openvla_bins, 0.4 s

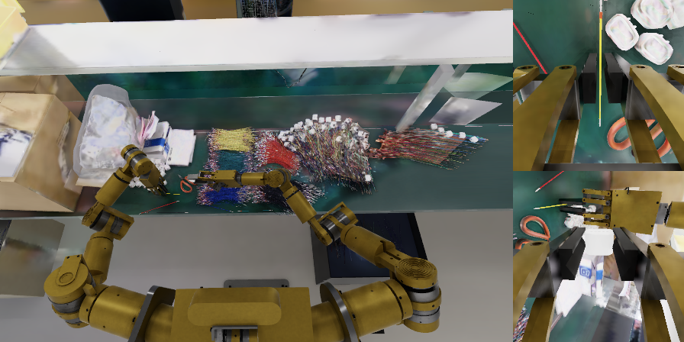R -268 35 1153, -90 2 44, -40 -43 -81, 28. L -451 102 1317, 2 45 89, 8 -89 45, 8. Camera 1226, -2 -46 -89

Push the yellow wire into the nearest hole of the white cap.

128 128 128 128 128 128 0 128 129 131 128 128 128 24
